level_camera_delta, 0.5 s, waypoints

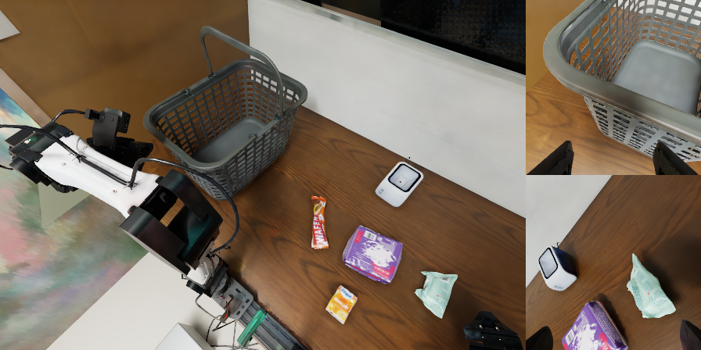R 415 544 16, 54 51 67, 33 61 -72, 75. L -292 449 390, 30 50 81, 94 -3 -33, 49. Camera 755, 0 83 56, 100 0 0

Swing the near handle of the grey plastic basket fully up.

R500500500500500500501 L496527503500500502501
